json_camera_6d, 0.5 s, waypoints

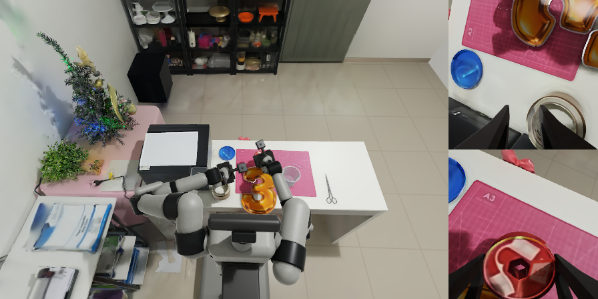R 202 36 1334, -19 -19 96, 92 -38 10, 58. L 34 122 1185, 34 11 94, 25 95 -21, 26. Camera 1232, -2 -56 -83
{"right": {"position": [0.202, 0.036, 1.334], "rotation": [-0.342, -0.906, -0.248, 0.921, -0.376, 0.101], "gripper": 0.058}, "left": {"position": [0.034, 0.122, 1.185], "rotation": [0.908, -0.304, -0.288, 0.251, 0.946, -0.206], "gripper": 0.026}}

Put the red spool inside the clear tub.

{"right": {"position": [0.201, 0.040, 1.304], "rotation": [-0.456, -0.705, -0.544, 0.817, -0.574, 0.059], "gripper": 0.017}, "left": {"position": [0.060, 0.097, 1.189], "rotation": [0.803, -0.468, -0.369, 0.368, 0.876, -0.312], "gripper": 0.036}}
